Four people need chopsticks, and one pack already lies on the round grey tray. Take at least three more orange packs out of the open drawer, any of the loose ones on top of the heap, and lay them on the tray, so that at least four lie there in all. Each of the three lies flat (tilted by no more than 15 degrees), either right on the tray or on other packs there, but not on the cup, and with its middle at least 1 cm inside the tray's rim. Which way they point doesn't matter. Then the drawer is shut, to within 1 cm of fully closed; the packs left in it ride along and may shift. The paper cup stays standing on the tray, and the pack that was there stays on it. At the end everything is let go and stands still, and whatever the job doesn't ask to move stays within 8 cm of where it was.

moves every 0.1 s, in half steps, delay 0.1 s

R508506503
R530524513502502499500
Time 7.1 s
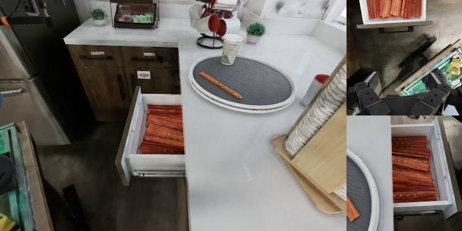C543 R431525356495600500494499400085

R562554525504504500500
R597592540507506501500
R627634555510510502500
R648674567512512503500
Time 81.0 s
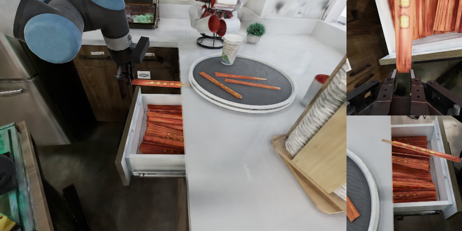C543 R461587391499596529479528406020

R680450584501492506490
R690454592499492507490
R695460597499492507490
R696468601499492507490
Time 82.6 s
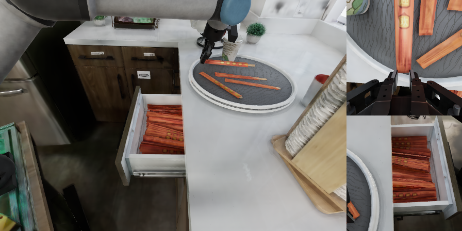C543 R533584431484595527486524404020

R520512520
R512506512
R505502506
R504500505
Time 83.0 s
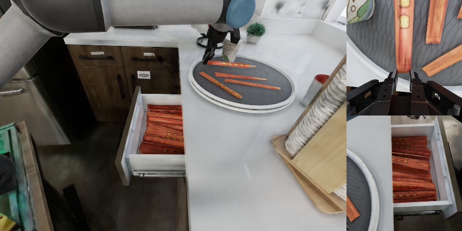C543 R536586433484595526486524404020

hold
hold
hold
hold
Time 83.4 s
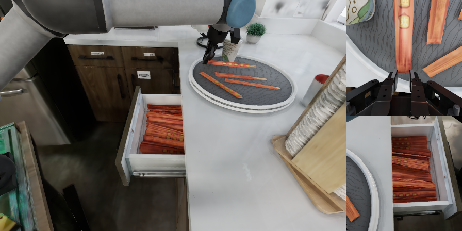C543 R536586434484595526486524404020

hold
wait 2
R499512498
R499524498
R499530498
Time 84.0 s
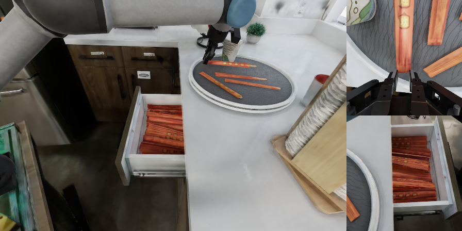C543 R537586434484595527486525404020

R497532499
R497532499
R497532499
R499524498
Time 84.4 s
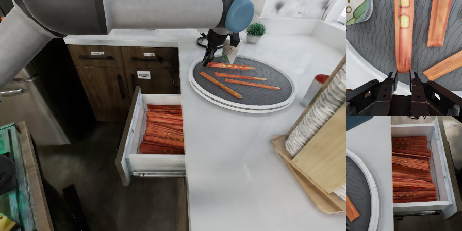C543 R537589434484595527486525404020

R499518498
R499512498499498503514
R499510498499498503509
R499506498501498502509
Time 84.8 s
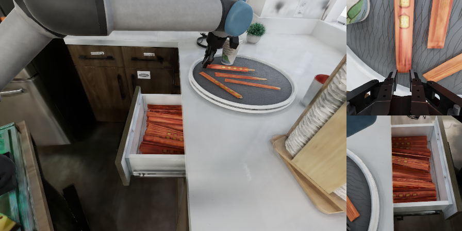C543 R537591434484595527486525404020

R499500498500500500509
R502486495500500500507
R505474491
R504464489
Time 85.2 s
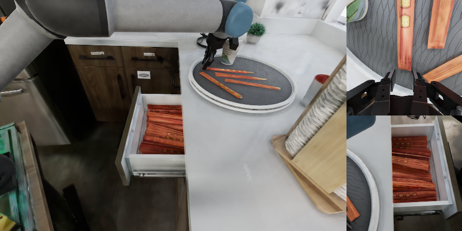C543 R536592434483595526486524404029

R503454488
R500450485
R495446485
R493444485
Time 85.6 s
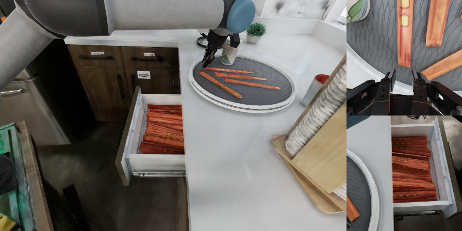C543 R536589433482595526486524404029

R491444484
R489446485
R488446483
R488448483
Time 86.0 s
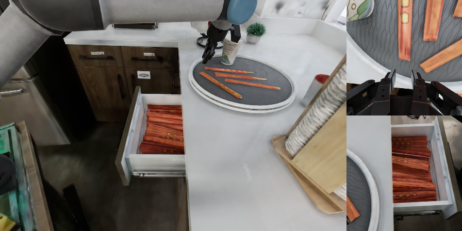C543 R535583432482595526486524404029

R486448482
R486448482
R486448482
R489458485
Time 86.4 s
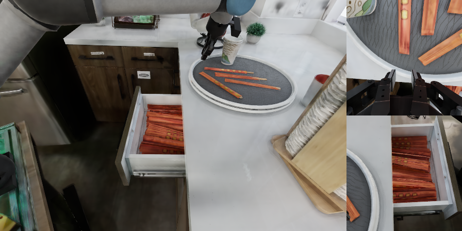C543 R533578431482595526486524404029

R492468488
R496478491
R499484494
R500488496
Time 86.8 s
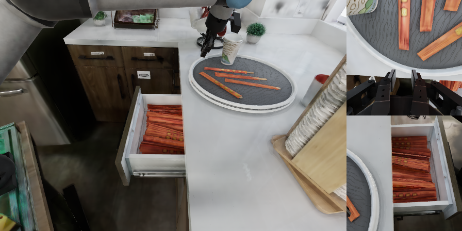C543 R532575430482595526486524404029

R501492497
R501498497
hold
hold
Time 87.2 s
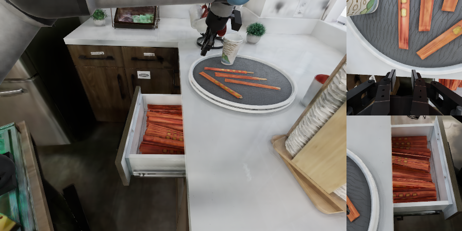C543 R532573429483595526486524404029

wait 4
R499506498499500498500
R496510495498498495500
R492516493496498491500
R485520487496496486500
R479526483495496485500
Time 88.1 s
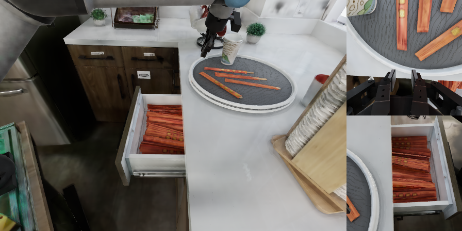C543 R532575428485595526487524404029

R471530478494494481500
R462536473492494477500
R452540467490494474500
R440544459490494472500
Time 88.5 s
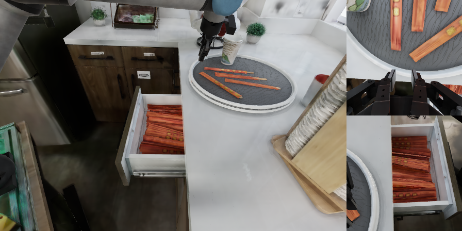C543 R529579425491597523490522403029

R428546451489494470500
R416548444488494468500
R403550436487494466500
R390550426489494466500
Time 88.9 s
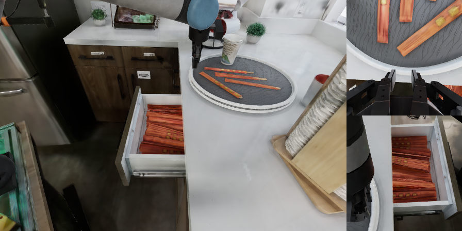C543 R522585419503598518495518402029

R376550419488494464500
R364550412488496464500
R355548405488496464500
R345546398488498464500
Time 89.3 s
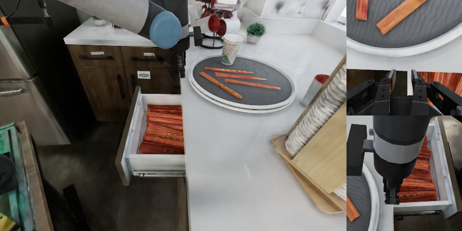C543 R508591410517598514499514401029

R339542395488498464500
R335538390488498464500
R331534387489500466500
R331530387490500467500
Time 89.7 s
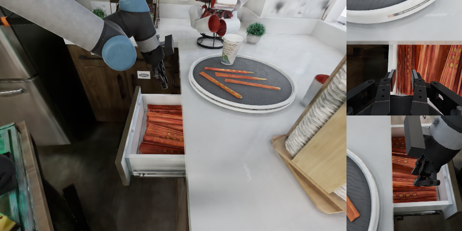C543 R490597397531595509502509400029

R334524388491500469500
R340520392490500472500
R349516399490502474500
R362514406492502477500
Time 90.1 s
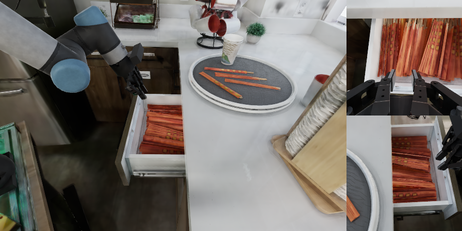C543 R470600383543590505502504400029

R377510415493502479500
R393508427494502483500
R415506442496500486500
R438504460498500490500
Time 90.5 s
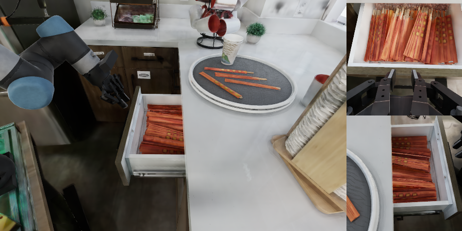C543 R455602373551586501501501400029

R460502474499500494500
R476500486
R489500494
R495498498
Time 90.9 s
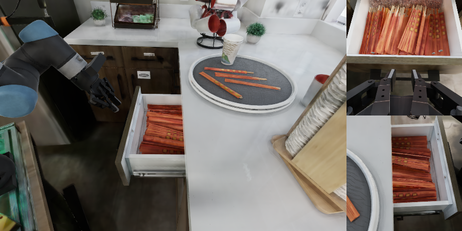C543 R449602369554584501501500400029

hold
hold
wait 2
R498512501500500500472
R498522501500500500472
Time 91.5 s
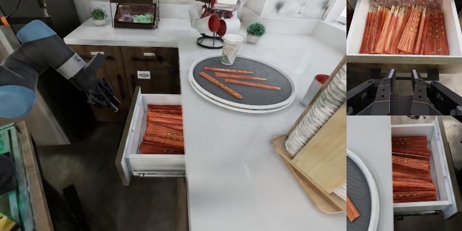C543 R449602368554584501501501400029

R498532501500500500472
R498540501
R498544501500500500482
R497546499
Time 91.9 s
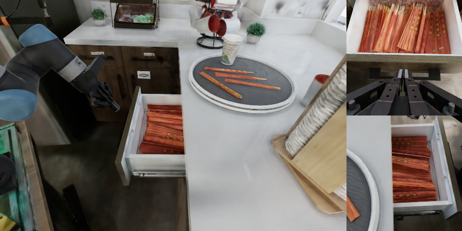C543 R448605369555584501501501400002

R496546500
R496546500
R496546500
R497546499
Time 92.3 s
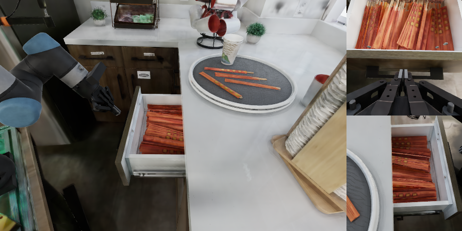C543 R448610369555584501501501400001

R497546499
R500546500
R507542501
R515536500
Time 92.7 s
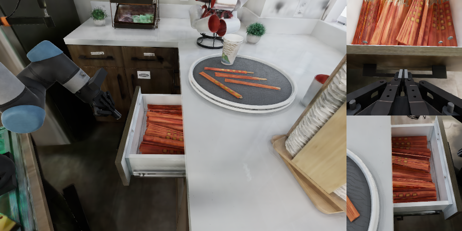C543 R448615369555584501501501400001

R526526499
R535518500
R538510501
R536506502
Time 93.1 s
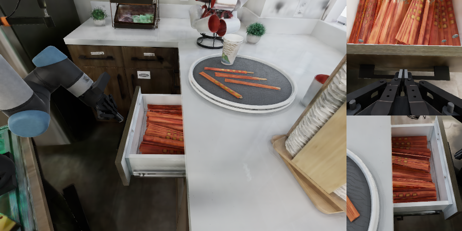C543 R450618369555584501501500400001

R533504501
R531502501
R531502501
R529502500
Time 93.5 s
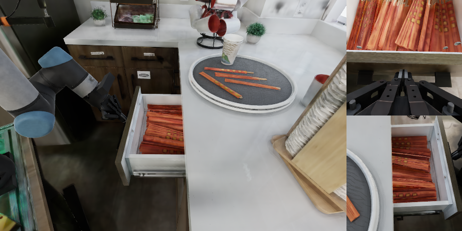C543 R454618369555584501501500400001

R536502502
R542502501
R548502500
R551502501
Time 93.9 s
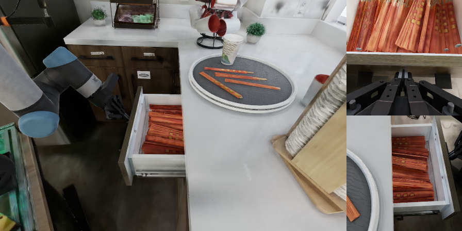C543 R457618369555584501501500400001

R548502500
R548502500
R551502501
R551502501
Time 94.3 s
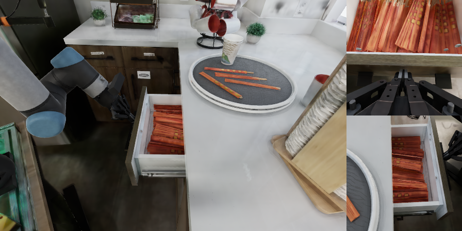C543 R462618369555584501501500400001

R554502502
R548502500
R549502502
R551502501
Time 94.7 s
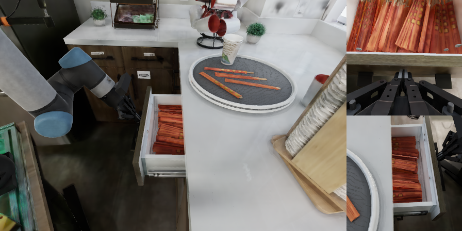C543 R468619369555584501501500400001

R553502500
R555502500
R548502500
R548502500
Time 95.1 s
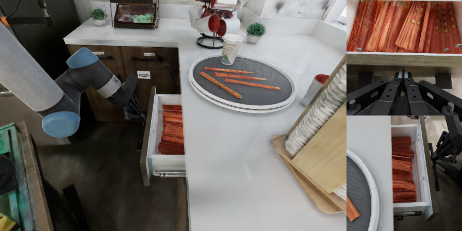C543 R473619369555584501501500400001

R550502499
R553502500
R555502500
R548502500
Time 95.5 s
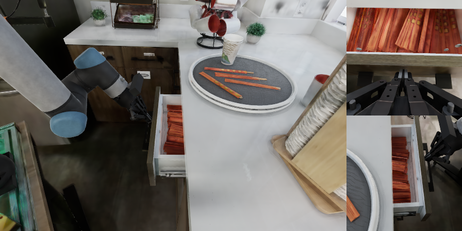C543 R478619369555584501501500400001

R551502501
R551502501
R553502500
R553502500
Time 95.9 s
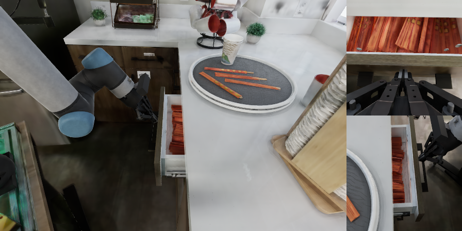C543 R484619369555584501501500400001

R548502500
R548502500
R551502501
R553502500
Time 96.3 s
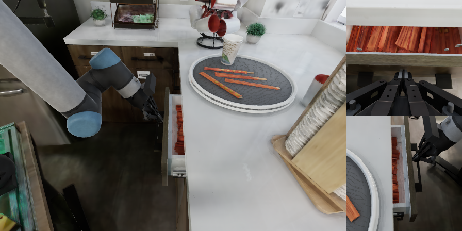C543 R489619369555584501501500400001

R555502500
R548502500
R550502499
R550502499
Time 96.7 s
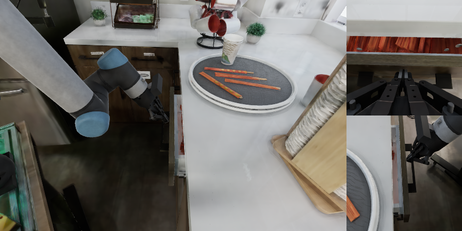C543 R495619369555584501501500400001

R553502500
R555502500
R548502500
R544502500
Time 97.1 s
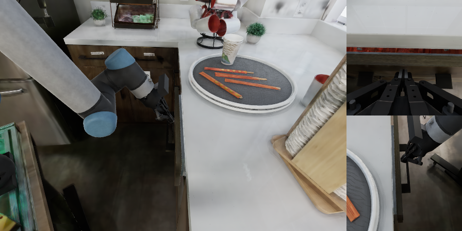C543 R500619369555584501501500400001

R539502500
R535502500
R533502501
R524502500
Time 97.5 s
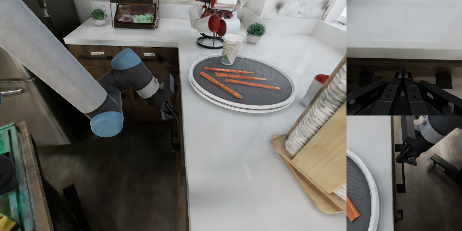C543 R504619369555584501501500400001

R520502500
R513502501
R509502500
R508502499
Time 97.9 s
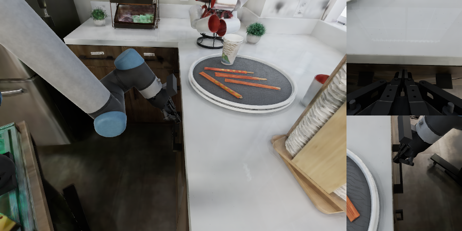C543 R506619369555584501501500400001

R506502499
R496498500
R484496498
R473490499
R464486498
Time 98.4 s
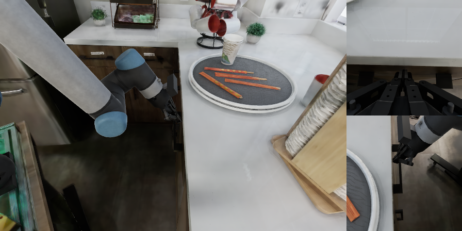C543 R506619369554584501501500400001

R469486499
R467482499500500500540
R468478501500500500540
R465472500500500500540
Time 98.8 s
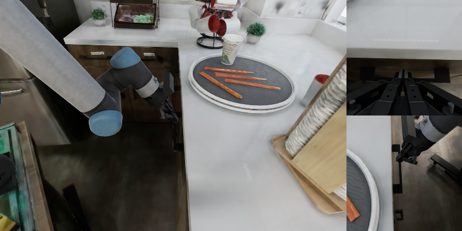C543 R503617369554584501501501400001

R465468500500500500540
R463466501498500501540
R463464501498500501540
R463464501498500501540
